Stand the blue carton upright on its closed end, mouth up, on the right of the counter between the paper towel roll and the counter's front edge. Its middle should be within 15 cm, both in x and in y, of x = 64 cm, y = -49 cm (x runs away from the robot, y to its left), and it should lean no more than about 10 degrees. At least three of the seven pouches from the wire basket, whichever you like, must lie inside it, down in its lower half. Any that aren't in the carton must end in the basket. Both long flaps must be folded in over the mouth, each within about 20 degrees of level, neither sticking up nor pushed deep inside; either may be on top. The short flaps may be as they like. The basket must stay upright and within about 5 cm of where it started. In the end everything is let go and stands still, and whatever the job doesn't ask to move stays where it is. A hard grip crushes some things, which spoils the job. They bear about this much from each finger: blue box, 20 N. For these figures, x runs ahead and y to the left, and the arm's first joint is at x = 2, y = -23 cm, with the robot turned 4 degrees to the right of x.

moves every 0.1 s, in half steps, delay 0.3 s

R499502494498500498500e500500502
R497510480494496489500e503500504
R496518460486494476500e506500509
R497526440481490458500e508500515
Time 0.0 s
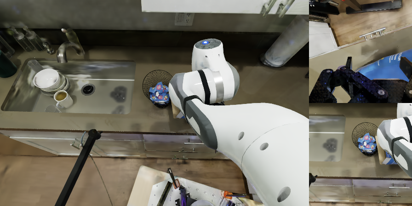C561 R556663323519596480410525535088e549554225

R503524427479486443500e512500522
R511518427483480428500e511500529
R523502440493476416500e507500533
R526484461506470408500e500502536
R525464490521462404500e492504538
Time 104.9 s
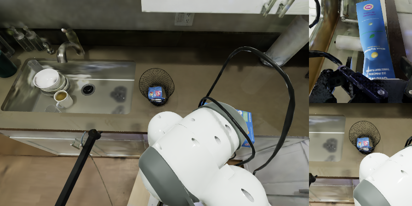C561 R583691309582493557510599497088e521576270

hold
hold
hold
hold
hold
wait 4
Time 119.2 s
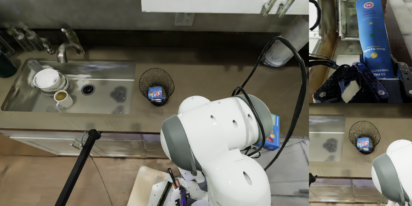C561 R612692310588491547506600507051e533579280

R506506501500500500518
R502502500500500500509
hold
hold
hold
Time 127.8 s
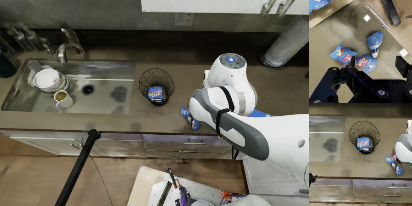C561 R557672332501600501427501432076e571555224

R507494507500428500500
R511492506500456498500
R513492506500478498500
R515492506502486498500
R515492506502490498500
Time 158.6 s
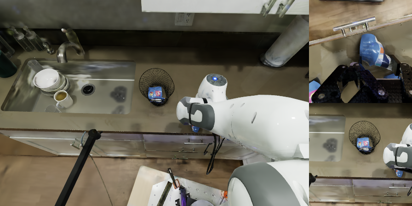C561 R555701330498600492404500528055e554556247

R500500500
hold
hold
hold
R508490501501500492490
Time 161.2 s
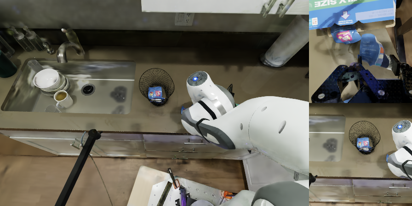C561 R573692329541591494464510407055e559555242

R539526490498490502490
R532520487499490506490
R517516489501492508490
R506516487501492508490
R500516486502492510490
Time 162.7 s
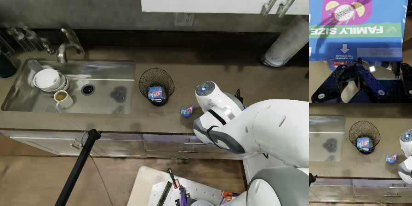C561 R589697322547588491469507405055e560556244

R482512501504494510514
R486510498503494508513
R491506497501496506513
R496502499
hold
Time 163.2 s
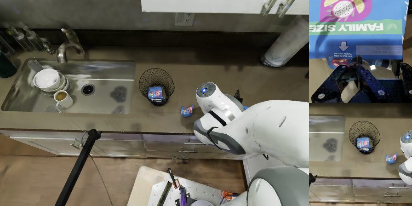C561 R587698323545589493470508405063e560556244

hold
hold
hold
hold
hold
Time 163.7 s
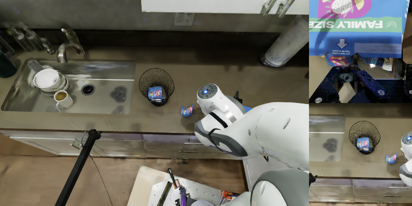C561 R587698322544590494472508404068e561555243

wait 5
R484488502
R471476507
R453464511497492505508
R440454516493484507508
R426448520493480519506
R419448525494478527500
R418456531494476529500
R419466537494474525500
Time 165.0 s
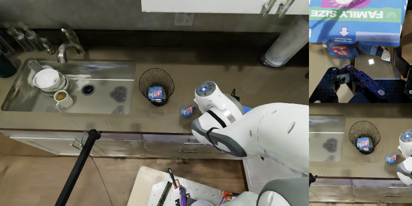C561 R579695325539592496477505403076e562555240

R420478543493472521500
R423488549495470517500
R426496554496470515500
R428502560496468513500
R451504548497478507500
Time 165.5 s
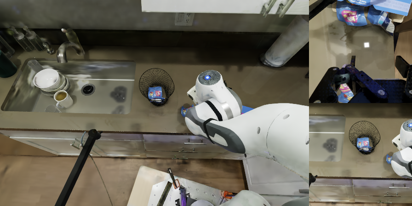C561 R564689331521598498492500400076e564555238

R457506549499480504500
R459506547501480504500
R459504545501480506500
R469504535500486502500
R473504533500488500500
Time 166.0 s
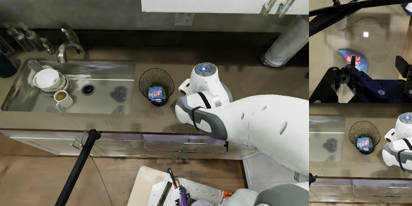C561 R554689338513599499507499400076e559555242

R472504531500488500500
R472504529500488502500
R472504527500490502500
R473504524500490500500
R473504524500492500500
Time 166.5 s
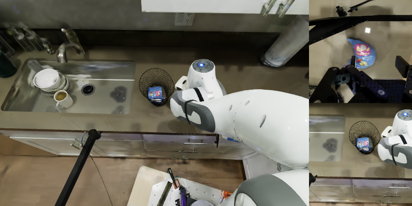C561 R550689342509600500514499401076e555556245

R471504523500492500500
R473504520500492500500
R478504518500494498500
R482504515
R486504512
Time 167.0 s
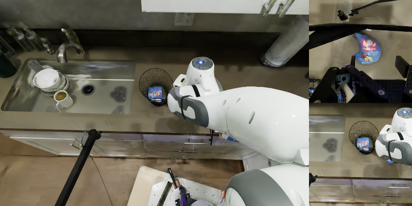C561 R547689344506600501519500402076e553556247

R485504510
R485504508
R485502508
R487502506
R493502505
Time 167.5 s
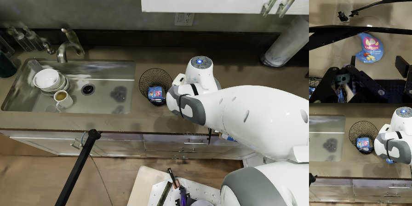C561 R546690345506600501520500402076e551557248

hold
hold
hold
hold
hold
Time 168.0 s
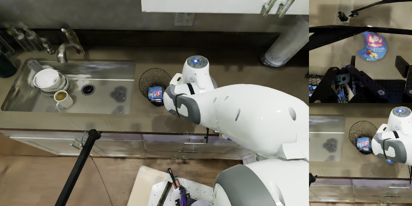C561 R544690347508600501521500402076e549557249

R501498496
R501498496
R501498496
R501498496
R501498496
R504516497500504502500
R504532497
R506534497
R510544500500502498500
R511546504502502498500
R509546507
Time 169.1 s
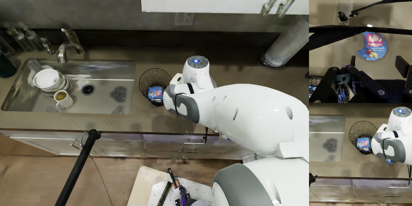C561 R544691346506600500519499402076e549558250

R509540509
R509536509
R507532507
R507526507
R507526507
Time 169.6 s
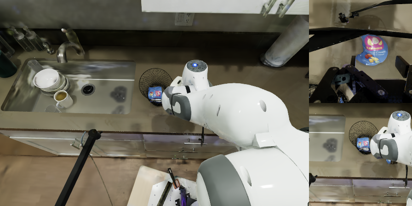C561 R545697345507600499516498401076e544559253

R507528507
R507526507
R507522507
R505518505
R505512505
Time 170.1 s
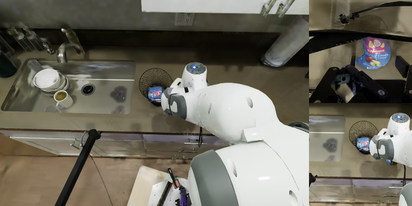C561 R545700346507600499516498401076e542560255

R505510505
R505510507504498499468
R505510507504498499468
R505510503504498499472
R502508502502498500482
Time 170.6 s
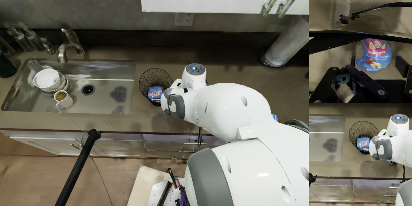C561 R545701346507600499516498401074e541561256

R502508500502500500487
R504508497502500500489
R504508497502500500489
R504508497502500500489
R504508497
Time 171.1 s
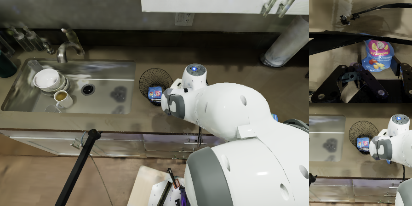C561 R545701347507600500517499401055e541561256

R504508497
R504508497
R504508497
R504508497
R504508497
R504508497
R504508497
R504508497
R504508497
R504508497
R504508497
R504508497
R504508497
R504508497
R504508497
R504508497
R504508497500500498518
R504508497500500498518
R504508497500500498517
R502506498502500500509
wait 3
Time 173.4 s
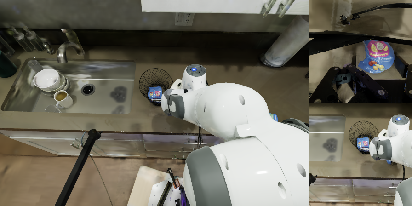C561 R546703347507600500517499401073e541561256

R498496500
R498496500
R498496500
R498496500
R498496498
R498496498
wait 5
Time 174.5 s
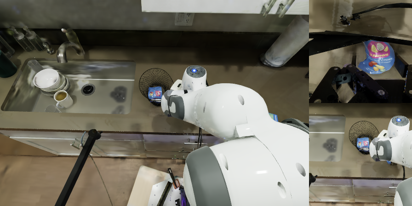C561 R546702347507600501517500401073e541561256

hold
hold
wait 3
R500500500498500498471
R500500500498500498471
R500500500498500498474
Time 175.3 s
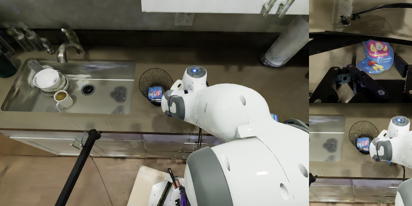C561 R546702346507600501517500401073e541561256

R500500502500500498484
R502504500498500498487
R502504500498500498487
R502504500498500498487
R502504502
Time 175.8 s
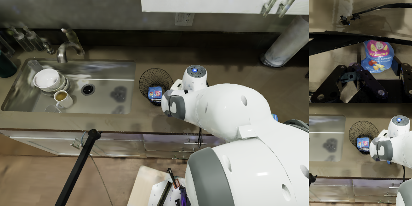C561 R545702346506600501517500401058e542561256

R502502502
R502502502
R502502502
R502502502
R502502502
R502502502
R502502502
R502502502
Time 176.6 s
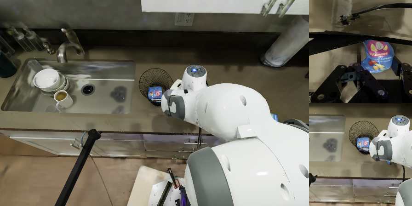C561 R545702346507600500517499401058e541561256

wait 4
R502494500
R502486500
R515466494497500492490
R528446487494500487490
R546438481495516483490
R554432473497532482490
R561442466499542480490
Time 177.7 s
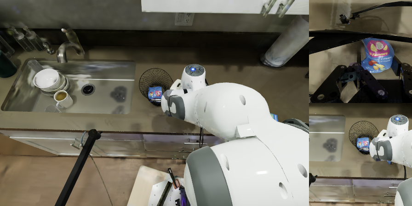C561 R547702346511599499518497402057e542561256

R566452459499546480490
R542466469500534488490
R536472470502530488490
R532476473504528487490
R534476472504528487490
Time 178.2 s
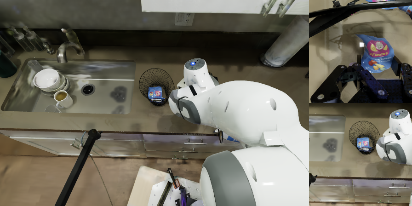C561 R563694341527596491495492400057e547559253

R519478477503520493490
R513480480503518495490
R509482480503516495490
R509482482503514495490
R507482483504512497490
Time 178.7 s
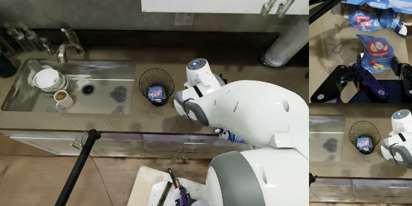C561 R571692338535592486479494402057e548558252

R504482485504510497490
R502482486504510499490
R502484486504510499490
R502484486504510499490
R498486488504506501490
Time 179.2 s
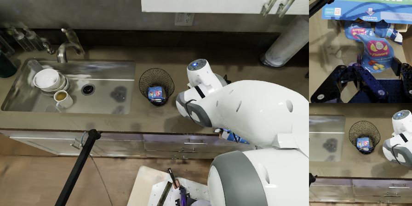C561 R575691336540590484472496404057e549558252

R492486489503504504490
R486488490503502506490
R484488490503502506490
R485488492503500506490
R485490492503500506490
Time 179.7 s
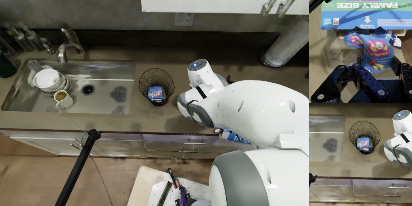C561 R578690335542589483467497406057e549558251

R485490492503500506490
R486496490
R493500491
R497502494
hold
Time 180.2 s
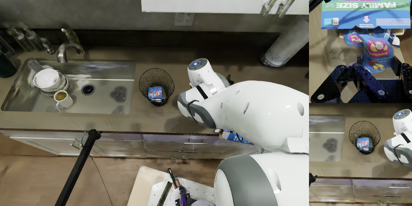C561 R576689335541590484467498406057e551558250

hold
R501502504
R501502504
R501502504
R503502504
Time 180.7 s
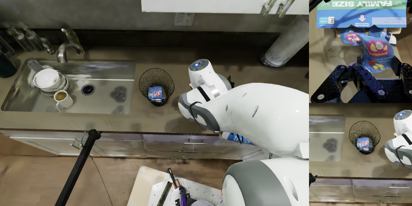C561 R576689334540590484467498406057e552557249

R503502504
R503502504
R503502504
R503502504
R491522507502500502490
R481540509
R497550505
R513556494
R531542489
R543528487
R544514487501500508490
R543504489501498508490
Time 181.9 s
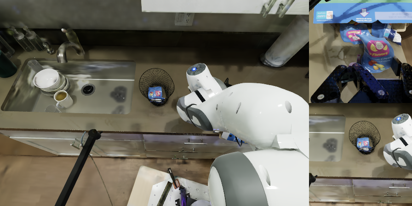C561 R576694334541590485467499405057e549558252

R533502491501496508490
R525500492501496508490
R519500491501496508490
R517498491501496508490
R513498492501496508490
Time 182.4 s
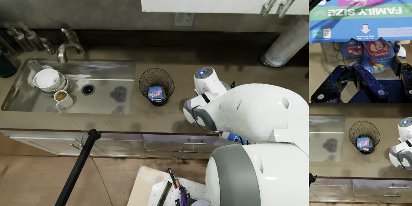C561 R584697332541590484465499406057e549559253

R513500494501496508490
R513504494501496508490
R513508494501494508490
R511506494501494508490
R507504495501494506490
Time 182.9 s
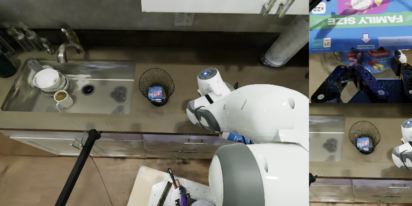C561 R587697331541590484465499406057e550559253

R506502497501496506490
R502502498503496506490
R502502500503496506490
R502502498503496506514
R502500498501498506513
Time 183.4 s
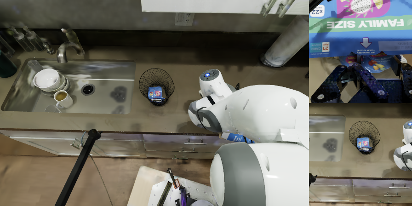C561 R588697330541590484466499406057e550559253

R500498498501498506513
R498498498501498504505
R496498499
R496500499
hold
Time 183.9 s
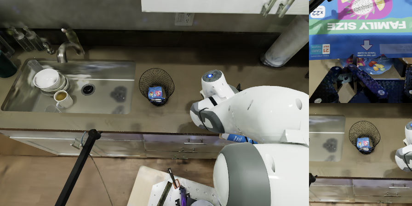C561 R589698330539591486467500406070e551558252

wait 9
R487498506500500502500
R473494510
R458496515504500515500
R448498518508500527500
R458496515508500527500
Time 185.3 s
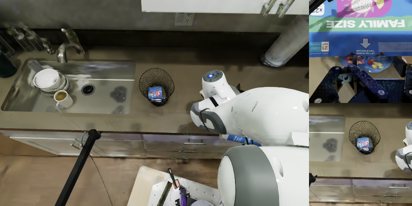C561 R588698330538591486468499405070e552558251

R461498512509498529500
R462500506509498531500
R458502505509498531500
R462502502509498529500
R472506500509498531500
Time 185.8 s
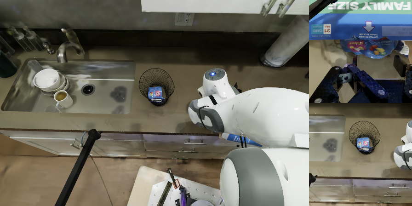C561 R582698333529595490470500405070e553558251

R482510499512500535500
R489512496509500531500
R493508495508500525460
R493506497507500521460
R492504499506500515460
